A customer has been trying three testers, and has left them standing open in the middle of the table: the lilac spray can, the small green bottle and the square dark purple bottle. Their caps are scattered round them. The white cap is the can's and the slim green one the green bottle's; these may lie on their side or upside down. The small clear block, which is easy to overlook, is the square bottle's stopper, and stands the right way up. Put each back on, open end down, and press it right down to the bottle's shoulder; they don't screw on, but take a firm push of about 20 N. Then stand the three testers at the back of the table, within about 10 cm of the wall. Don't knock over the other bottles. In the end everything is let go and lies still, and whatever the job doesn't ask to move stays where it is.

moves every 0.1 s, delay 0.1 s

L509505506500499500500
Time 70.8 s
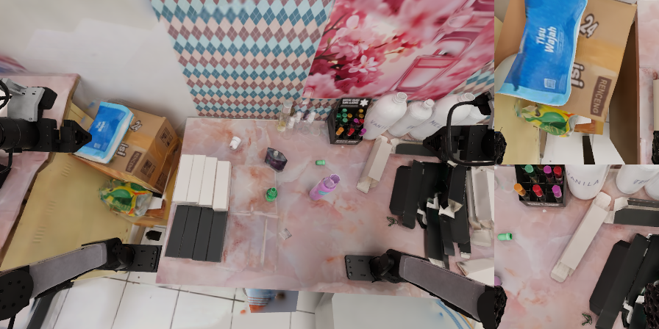C568 R610605304500587549600500502094 L390606310501589545600501495094

L517510512501498501500
L528517516500499501500
L530520517500498501500
L530519518500498500500
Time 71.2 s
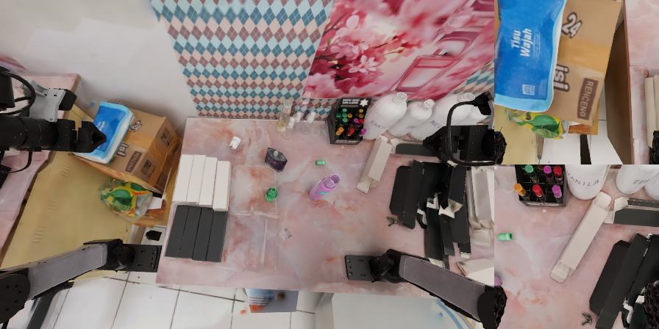C568 R610605304500587549600500502094 L400611312504590543599501489094

L530519518500498500500
L530520518499498500500
L532521517499499501500
L520514514
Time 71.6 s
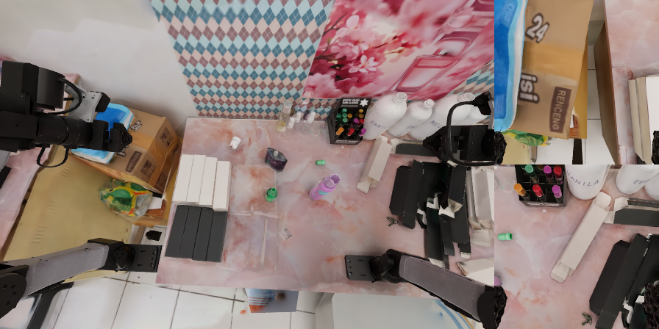C568 R610605304500587549600500502094 L412618316506592540599501485094

L521515513500498501495
L523516513500499501495
L531521514498501501500
L523517511
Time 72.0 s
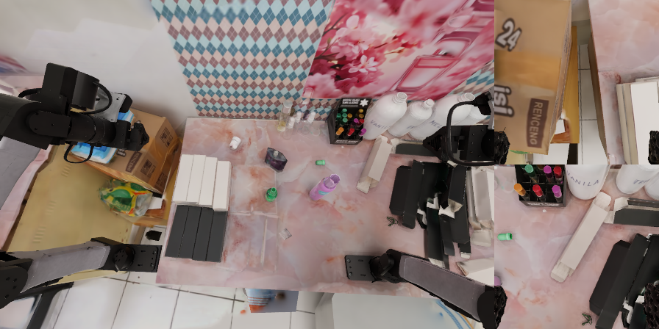C568 R610605304500587549600500502094 L421623319507593537598501480090

L522517512499499501493
L524516512499499501493
L532521513498501501500
L535524514497502501493
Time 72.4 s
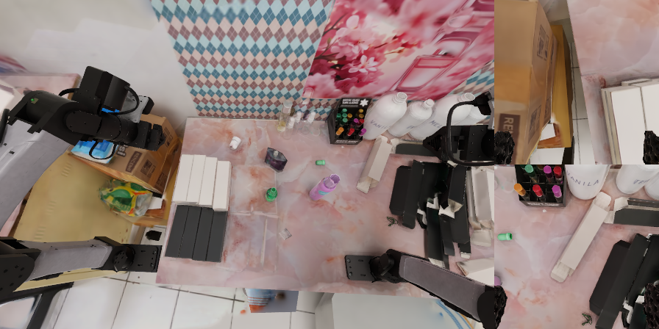C568 R610605304500587549600500502094 L430630321508594533597501476083

L534522515498502501493
L534518516499502501500
L535516517500502501493
L537513518500502501493
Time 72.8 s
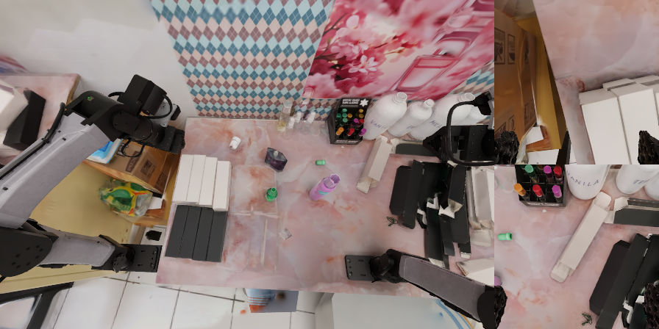C568 R610605304500587549600500502094 L441640323507596526595501470074

L536513518500501500500
L536513518500501500493
L536515517500502501493
L536515516499502501500
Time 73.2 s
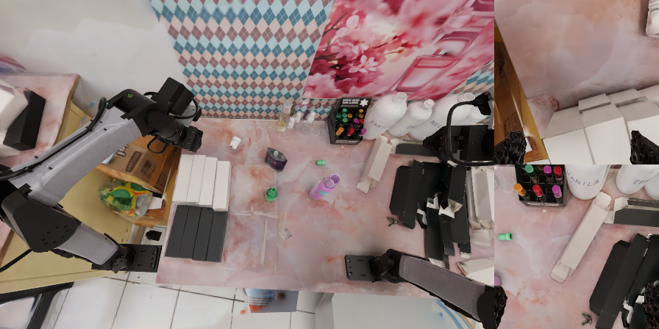C568 R610605304500587549600500502094 L453647327508597523594501465065

L537516516499502501495
L537517515499502501495
L535517513498502501500
L535517512497502501500
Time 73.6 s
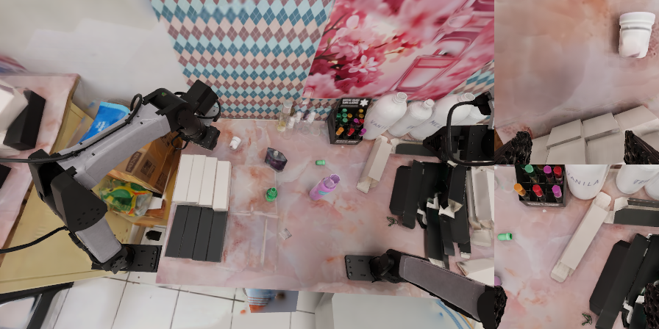C568 R610605304500587549600500502094 L465653332508598520592501460060

L531516510497502501500
L526515506496502502500
L520514501495501502500
L512510498495500502500
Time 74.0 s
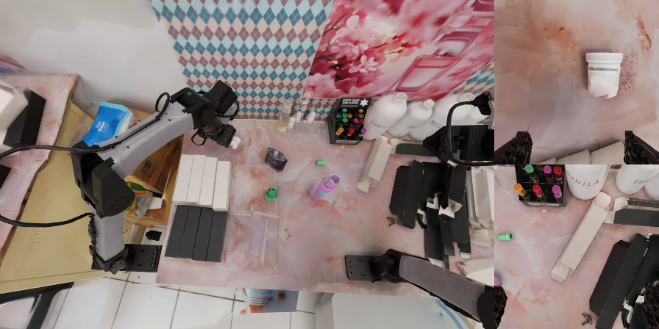C568 R610605304500587549600500502094 L476658337509597521590501456060

L508508496495500502500
L506507495495500503500
L508507496495500502500
L507508494495500503500
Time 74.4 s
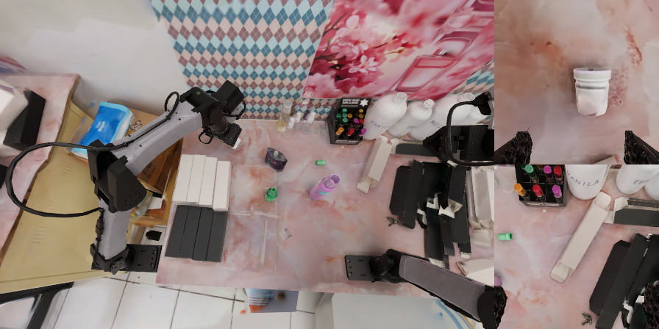C568 R610605304500587549600500502094 L479660339510597521590501455060

L506509493495500503500
L505508493495500503500
L505508494495500502500
L503507494495500502500
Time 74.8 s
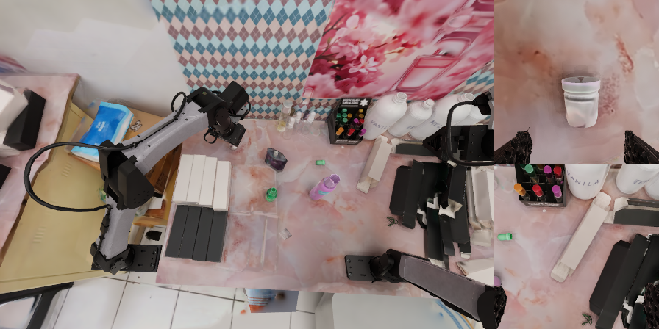C568 R610605304500587549600500502094 L482661340510597521589501454060

L501506493495499502500
L499505491495499502500
L499505491495499502500
L499505491495499502500
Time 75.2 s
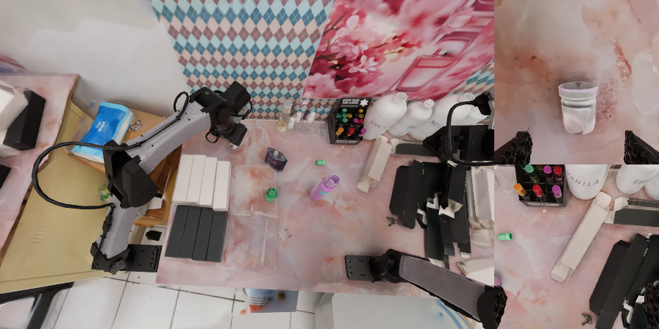C568 R610605304500587549600500502094 L483662340509597520589501454060

L499505491495499502500
L499504492495499502500
L499503493496499501500
L499501496
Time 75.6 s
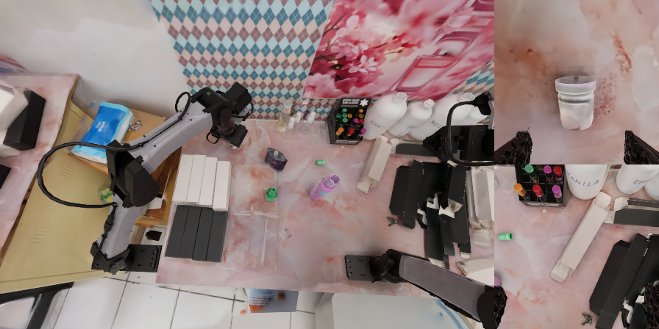C568 R610605304500587549600500502094 L483663339508598517589501455060

L499500498
hold
hold
hold
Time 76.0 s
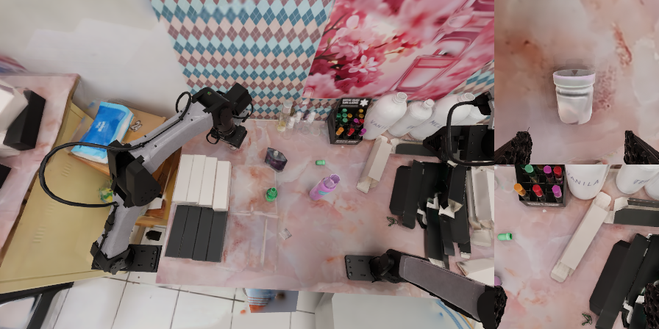C568 R610605304500587549600500502094 L482663338507599515589500455060

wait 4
L501512505501499500500
L502520508502498499500
L502523508502498499500
L501527508
L501525509
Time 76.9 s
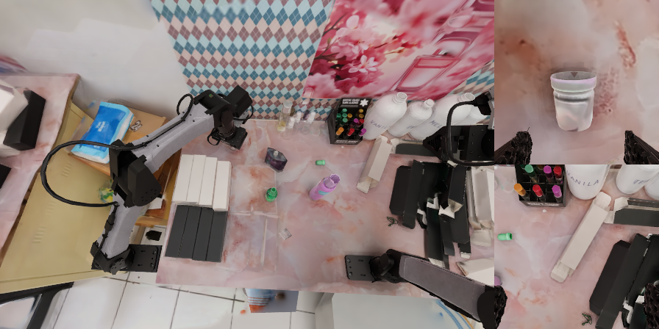C568 R610605304500587549600500502094 L482667338507599515590500456060

L501523509502498499500
L501520507
L501518507
L500517507
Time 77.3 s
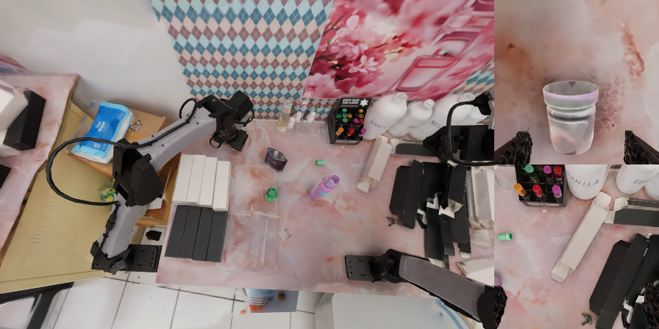C568 R610605304500587549600500502094 L483672338507599515590500456060

L499517506
L498517506
L497515504501499501500
L496512503
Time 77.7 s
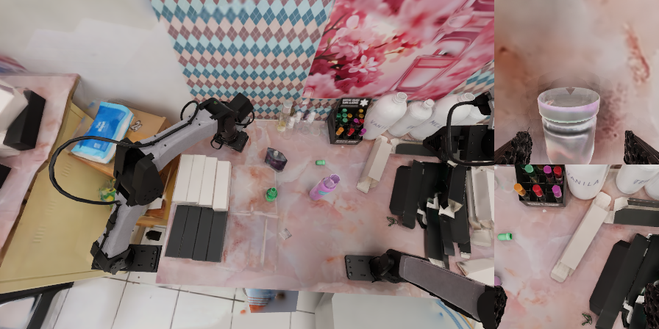C568 R610605304500587549600500502094 L484674339507599515590500456060

L496510503500499501488
L496509503500499501488
L497507504501499501494
L497505504
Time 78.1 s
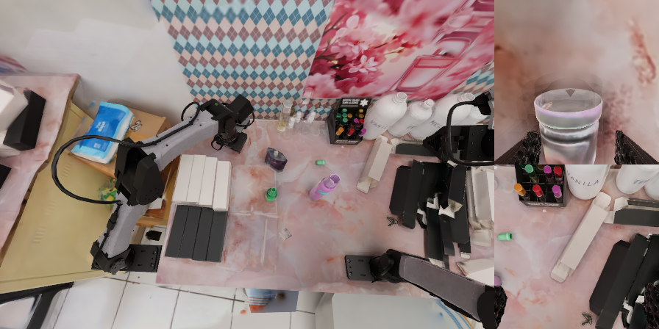C568 R610605304500587549600500502094 L483676338507599514590500456049

L497504504
L497503504
L497503504501499500489
L497503503501499500489
